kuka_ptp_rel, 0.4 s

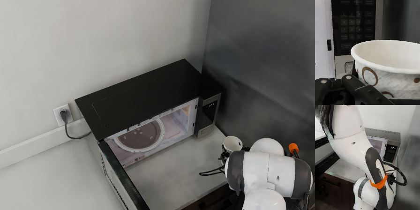R joints -27 38 -14 -129 148 94 13, 593 -326 128, 100 -8 6, -8 -100 0, 77. Camera -77 287 1253, 66 -25 -71, -35 -94 0

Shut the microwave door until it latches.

PTP_REL {A1 -0.03, A2 0.00, A3 0.00, A4 0.00, A5 -0.18, A6 0.00, A7 0.00}
GRIP(88.2)
